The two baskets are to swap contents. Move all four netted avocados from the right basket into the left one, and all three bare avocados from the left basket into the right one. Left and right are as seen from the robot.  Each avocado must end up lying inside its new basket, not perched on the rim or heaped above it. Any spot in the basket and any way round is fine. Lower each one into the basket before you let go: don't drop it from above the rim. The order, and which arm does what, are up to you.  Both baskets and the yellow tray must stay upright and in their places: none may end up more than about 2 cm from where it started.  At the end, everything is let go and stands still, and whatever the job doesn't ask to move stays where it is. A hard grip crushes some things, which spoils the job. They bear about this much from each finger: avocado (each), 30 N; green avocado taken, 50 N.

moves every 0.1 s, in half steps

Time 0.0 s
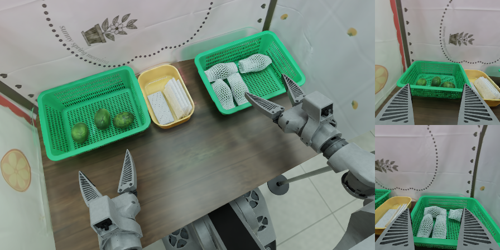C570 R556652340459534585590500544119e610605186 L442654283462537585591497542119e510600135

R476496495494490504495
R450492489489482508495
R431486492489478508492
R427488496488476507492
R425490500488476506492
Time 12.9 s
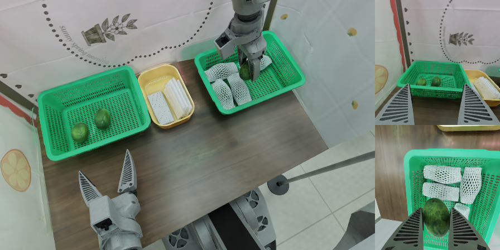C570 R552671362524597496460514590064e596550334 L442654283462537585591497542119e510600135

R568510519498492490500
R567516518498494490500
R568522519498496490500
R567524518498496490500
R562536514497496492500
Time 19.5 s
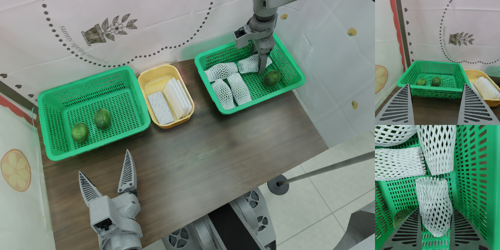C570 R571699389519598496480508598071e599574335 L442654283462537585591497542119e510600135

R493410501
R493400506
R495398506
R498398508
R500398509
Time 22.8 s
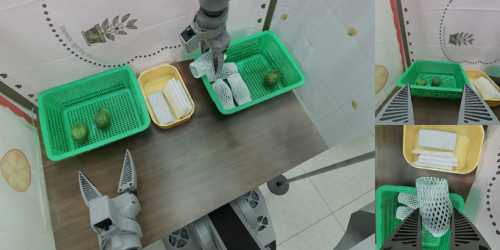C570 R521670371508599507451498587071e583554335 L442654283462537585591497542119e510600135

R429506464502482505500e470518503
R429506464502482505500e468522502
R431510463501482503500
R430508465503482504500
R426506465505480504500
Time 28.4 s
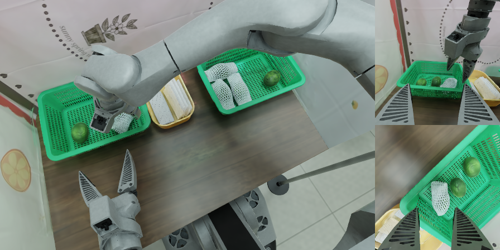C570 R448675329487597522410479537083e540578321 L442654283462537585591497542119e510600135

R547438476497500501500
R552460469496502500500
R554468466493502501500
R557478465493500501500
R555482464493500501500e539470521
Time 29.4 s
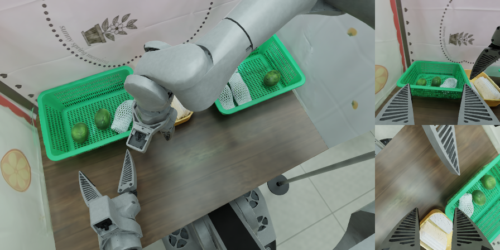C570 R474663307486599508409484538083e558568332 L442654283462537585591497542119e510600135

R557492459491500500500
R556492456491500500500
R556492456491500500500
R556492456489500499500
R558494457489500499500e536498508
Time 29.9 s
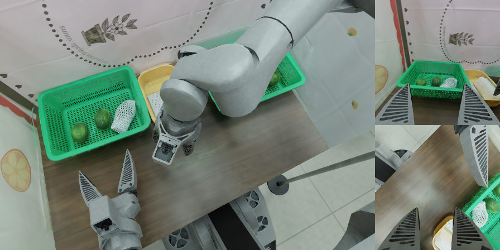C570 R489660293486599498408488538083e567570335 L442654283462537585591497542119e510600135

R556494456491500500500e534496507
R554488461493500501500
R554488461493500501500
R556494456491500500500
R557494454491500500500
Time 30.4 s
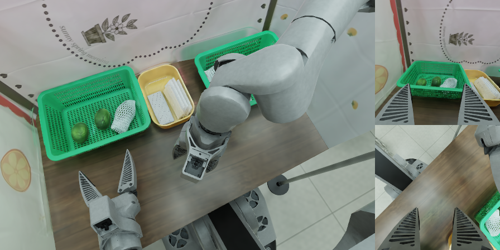C570 R501658282486599491408490538083e574571336 L442654283462537585591497542119e510600135

R557494454490500498500e531500504
R556496456490500498500e531494504
R549490461493498501500
R553490459495498502500
R556494456493500501500
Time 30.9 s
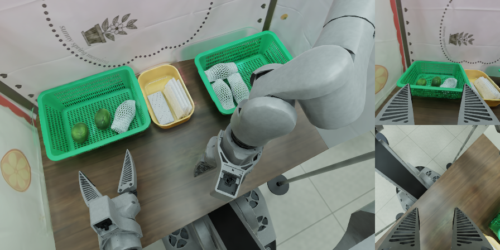C570 R516655268486597482407494537083e580573337 L442654283462537585591497542119e510600135

R536500475e520486501
R531500477e513472502
R526490479499500502500
R529492481
R518498491
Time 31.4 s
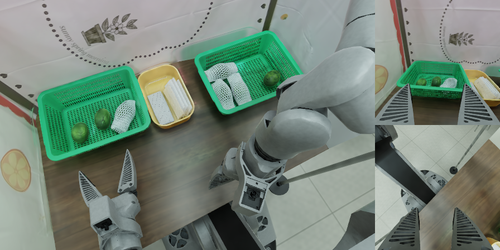C570 R524654261486597479407495537083e582571337 L442654283462537585591497542119e510600135

R515500492e507466499
R517498488e512450499
R512494493
R509496495
R509498495e512460497
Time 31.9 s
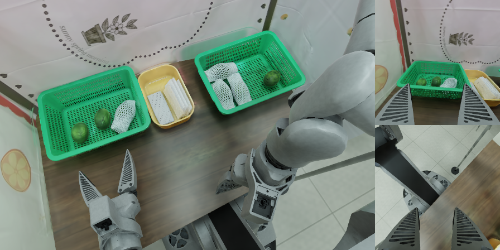C570 R529654258487597478407496537083e583564337 L442654283462537585591497542119e510600135

R506498496e518452495
R504496500
R504496500
R508498497e516466494
R505498498e519464493
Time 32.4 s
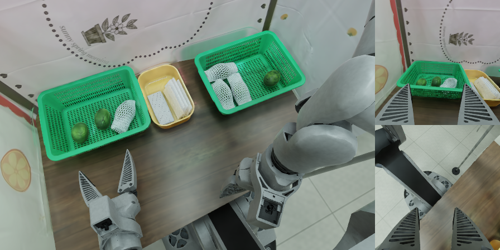C570 R531654256487597478407496537083e584557336 L442654283462537585591497542119e510600135

R498498504
R497500505
Re511498501
hold
hold
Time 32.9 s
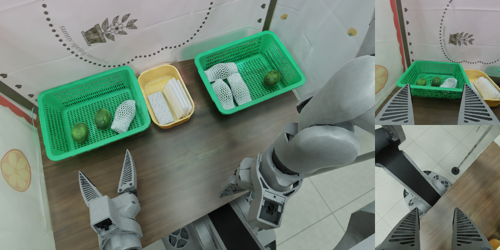C570 R531654256486597479407495537083e585554336 L442654283462537585591497542119e509600135

hold
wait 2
L520504514493512506495
L540506528486524511495
L553506538484532515492
L556504540485532517492
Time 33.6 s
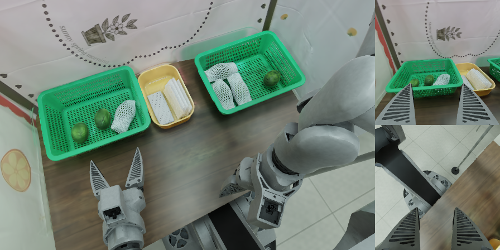C570 R531654256486597479407495537083e585554336 L449656288471541586595505530111e502603135

L557504543487534518492
L561502544488536516492
L557500543490536517492
L555498542491536518492
L555498542493536519492
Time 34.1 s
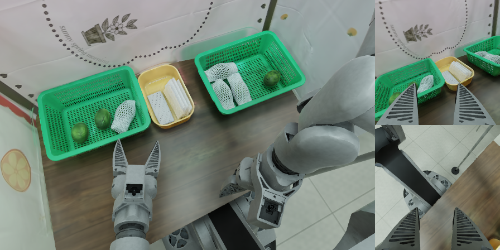C570 R531654256486597479407495537083e585554336 L465657298493548587598522496092e478614140

L557498543495536520492
L559496544497536521492
L557496543498536519492
L555496542499536520492
L553496543499536521492
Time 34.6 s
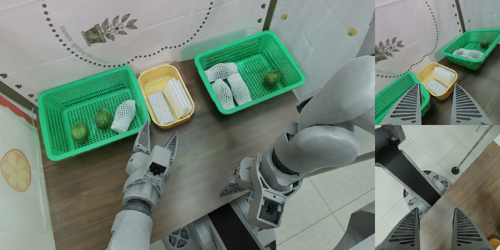C570 R531654256486597479407495537083e585554336 L481657309513551585587535466075e454620155

L553496543500536522500
L549492546502534523500
L552492545505534522500
L547490546506534525500
L549488546506534525500
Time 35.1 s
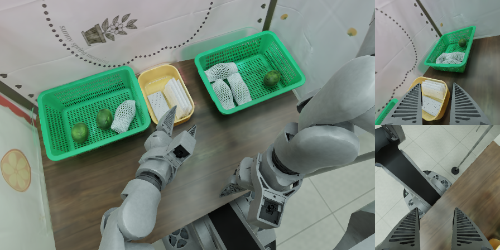C570 R531654256486597479407495537083e585554336 L496657317528554579568547444071e435620175

L544484547508532526500
L539484549508530526500
L538484551508530526500
L535482552509530528500
L537480553510530529500
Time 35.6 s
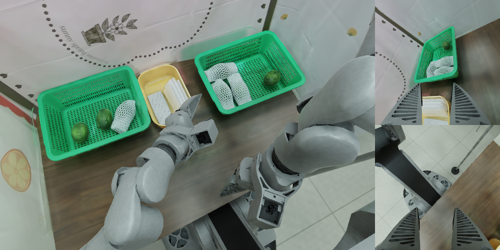C570 R531654256486597479407495537083e585554336 L511658325540559570538559429071e424618203

L537478553509528527500
L541480548509528527500
L543482545509528528500
L542486542507528528500
L542488542507528528500
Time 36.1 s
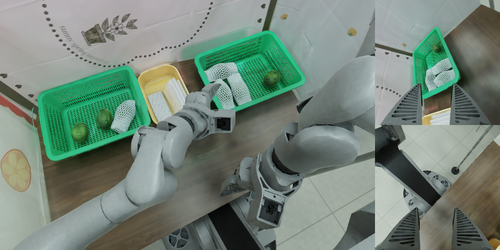C570 R531654256486597479407495537083e585554336 L523658334542567561501567426071e424613232

L542492538504530529500
L541494535504530529500
L538496536504528529500
L536502531502528528500
L537504529502528528500e525424592
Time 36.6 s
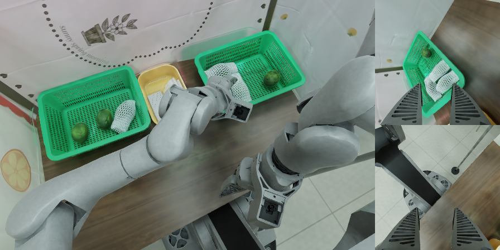C570 R531654256486597479407495537083e585554336 L534661339539577550467563429071e430605254

L536508526501528529500e528412591
L530498534503528530500
L532506526500530529500
L533514518496530527500
L533518515496530527500e554416563
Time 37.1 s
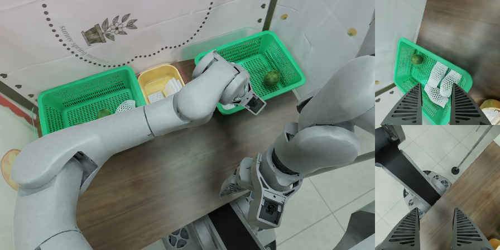C570 R531654256486597479407495537083e585554336 L542666344530587540437549440071e440589272

L533518515496530527500e562408560
L527506528499530526500
L532514522497532525500
L528522511495530524500e579436538
L524520509495524520500e574432531
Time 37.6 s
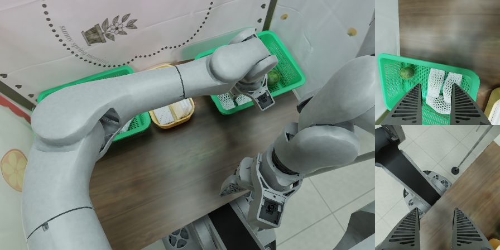C570 R531654256486597479407495537083e585554336 L548673347519594529415531457071e456573284

L518504518499520515500
L513500510500512509500
L511506501497510507500e539464507
L507510499496510509500e543460507
L511500510498510508500
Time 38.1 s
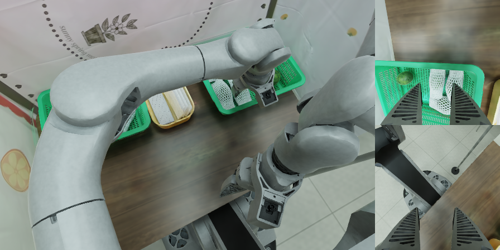C570 R531654256486597479407495537083e585554336 L550675349513596526409522466071e468564287

L511504505499510506500
L509508500497510505500e537476502
L506508501497508505500e539472501
L507500508499508506500
L505502503498506504500
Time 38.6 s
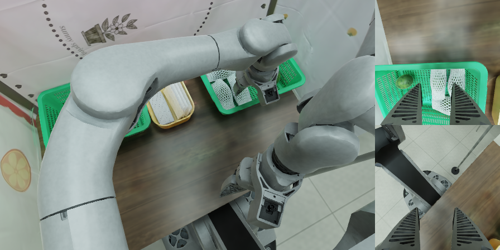C570 R531654256486597479407495537083e585554336 L552676350511597524406517472071e475560287

L504502497
hold
L500502496
L500502496
hold
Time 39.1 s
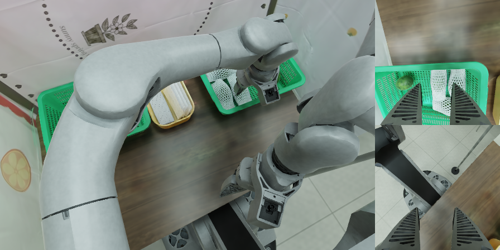C570 R531654256486597479407495537083e585554336 L552677350511597523405517472071e476559287

hold
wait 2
L484482497
L467466491
L448468493
L435478493e450458485
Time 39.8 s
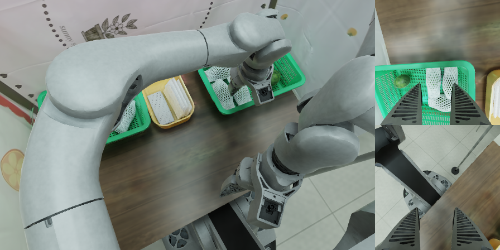C570 R531654256486597479407495537083e585554336 L547673348510597522405516473071e470556286

L427486494502498501500e453458482
L428486499
L428492497501500503500
L428498497
L428498499
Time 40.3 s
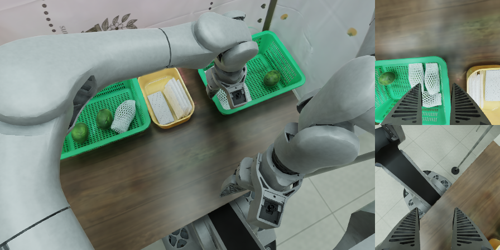C570 R531654256486597479407495537083e585554336 L527672344508597522405514472071e457550281

L428500499501502503500
L428498499
L428498497
L428498497501502503500
L428500497e464486474
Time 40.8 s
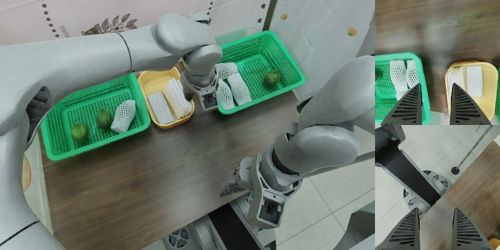C570 R531654256486597479407495537083e585554336 L509672342507598520404512473071e447547276

L428500497
L428498497503500504500
L428498497
L428498497501502503500
L427498496
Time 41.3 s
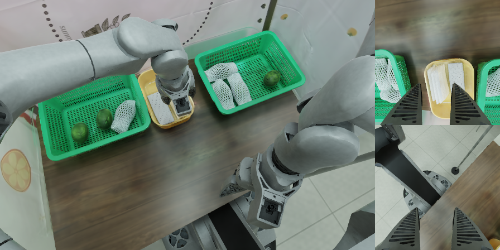C570 R531654256486597479407495537083e585554336 L492673340504598520404510474071e438545269

L428498497501502503500
L428500497
L428500497501502503500e462512469
L426500498e462514469
L425506491501500503500
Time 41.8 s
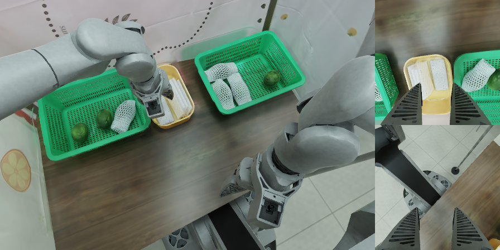C570 R530654256486597479407495537083e585554336 L476673338503598520403508476071e431546263

L426504492501500503500
L427500494501502503500
L427500496500502504500
L425502495
L427500496e475514473
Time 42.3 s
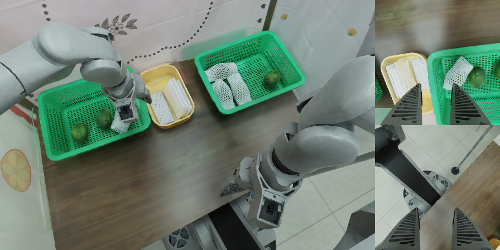C570 R530654256486597479407495537083e585554336 L457674335500598519403505477071e425546256

L426500493501500503500e475516473
L427506490
L429506491499502502500
L426504492
L425504491498500504500
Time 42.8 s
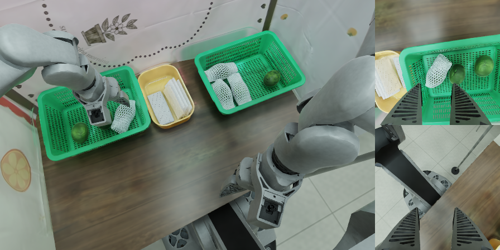C570 R530654256486597479407495537083e585554336 L439675333499598519403503478071e421548250

L453504496
L460502496e489514486
L456502495e486514482
L452510488
L473506496
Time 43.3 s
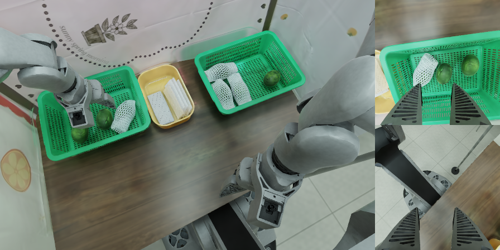C570 R530654256486597479407495537083e585554336 L429675332498598518403502477071e419550248

L479502499
L477502498
L474502499
L480502499
L485500499
